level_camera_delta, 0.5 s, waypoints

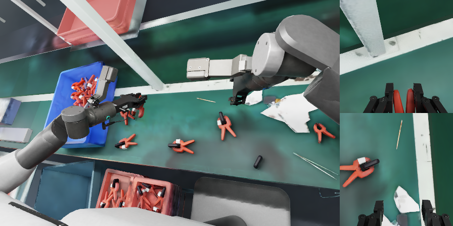R -63 512 277, -41 85 34, 23 -26 94, 46. L -396 572 361, 33 74 59, 87 1 -49, 24. Camera 710, -40 83 39, 90 44 0

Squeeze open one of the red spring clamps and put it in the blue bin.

R470574455482448475499 L356476570503489505476
